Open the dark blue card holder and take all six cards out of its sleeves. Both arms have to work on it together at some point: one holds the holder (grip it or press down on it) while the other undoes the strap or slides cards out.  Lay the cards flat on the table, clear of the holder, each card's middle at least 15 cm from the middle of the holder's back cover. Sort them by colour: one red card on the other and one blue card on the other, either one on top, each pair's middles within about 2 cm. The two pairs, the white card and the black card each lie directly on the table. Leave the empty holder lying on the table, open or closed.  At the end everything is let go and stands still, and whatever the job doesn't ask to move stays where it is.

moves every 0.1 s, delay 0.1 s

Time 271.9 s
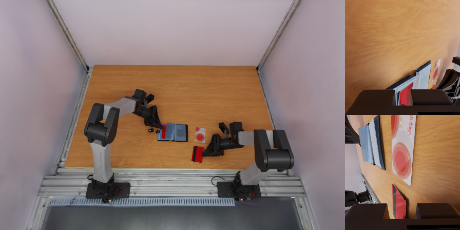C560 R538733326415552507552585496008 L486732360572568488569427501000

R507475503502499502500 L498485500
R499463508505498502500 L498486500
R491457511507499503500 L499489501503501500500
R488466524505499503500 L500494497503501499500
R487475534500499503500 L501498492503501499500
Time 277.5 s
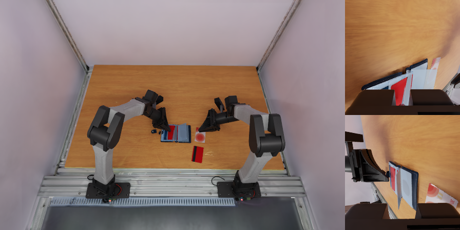C560 R533718354414551505551586499008 L495729355566574488575434505000

L483486506504503492500
L482487506504503492500
L483487510504502492500
L487486510505501493500
L493485509505501493500
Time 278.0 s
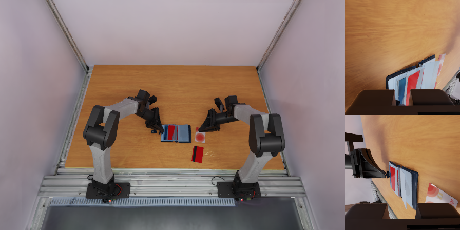C560 R533718354414551505551586499008 L487730355566573486574433503000

L496487508504501493500
L497488508504501493500
L496490508504500493500
L496492508503500493500
L497493509503500493500
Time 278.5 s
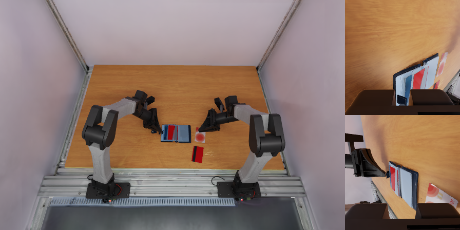C560 R533718354414551505551586499008 L484731355566574486574433502000

L499491511504500493500
L501491510503500493500
L502490509503500493500
L502490509503500493500
L502490509503499493500
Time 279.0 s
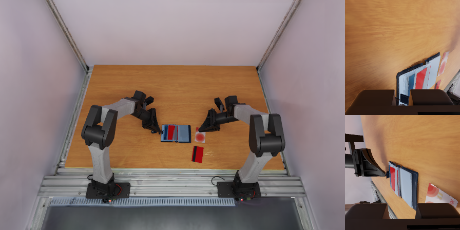C560 R533719354414551505551586499008 L483731355567573486574433501000

L502490510503499493500
L502491507501499495500
L502493505501500496500
L503494504
L502496504
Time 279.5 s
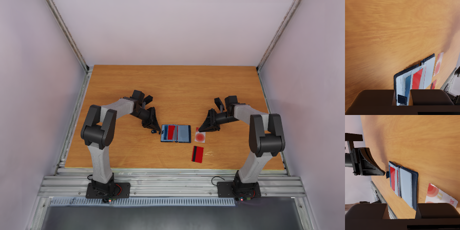C560 R533719354414551505551586499008 L483730356570570487571429501000

L501497504
L500498504
L500498504
L500498504
L501498504
L500499503
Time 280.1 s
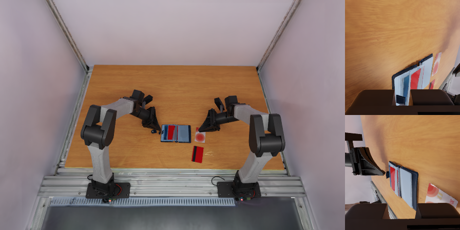C560 R533719354414551505551586499008 L484729357571569488570428500000

hold
hold
hold
R486504502500500501500 L506500498
R471507504500499502500 L513500496500499501500
R467508501497500503500 L515501494
